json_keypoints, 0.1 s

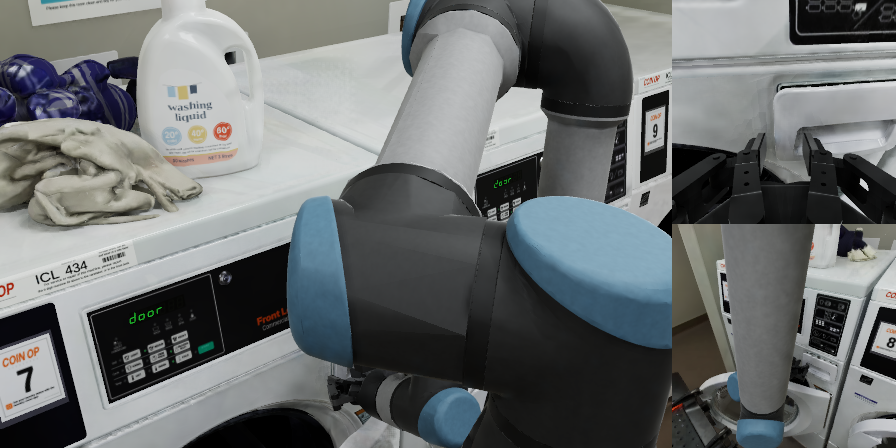R 537 -133 36, 91 0 -42, 0 -100 0, 34. Camera -271 348 797, 77 -44 -46, -50 -87 0
{"arm": {"points": [427.7, -133.8, 85.5, 536.7, -106.5, 35.6, 536.9, -160.2, 35.6]}}

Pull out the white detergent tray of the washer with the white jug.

{"arm": {"points": [430.8, -132.8, 84.1, 539.6, -105.5, 33.8, 539.8, -159.2, 33.9]}}
